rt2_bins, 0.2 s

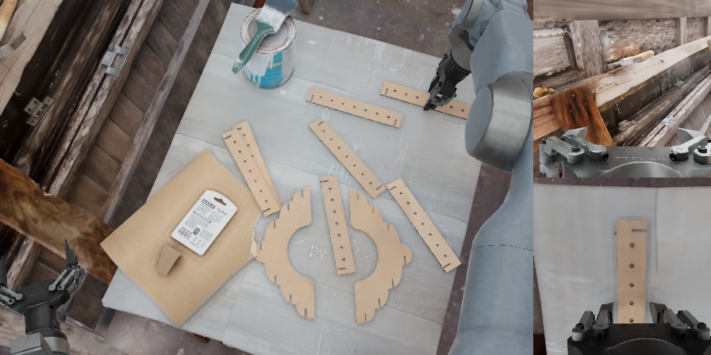R 536 -600 13, 12 12 -99, -71 71 0, 42. L 540 206 140, 95 -15 -28, -17 -99 -3, 103. Camera 91 -7 1215, 34 -17 -93, -44 -90 0

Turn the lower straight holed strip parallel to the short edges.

0 128 128 128 128 128 128 142 128 128 128 128 128 128 0
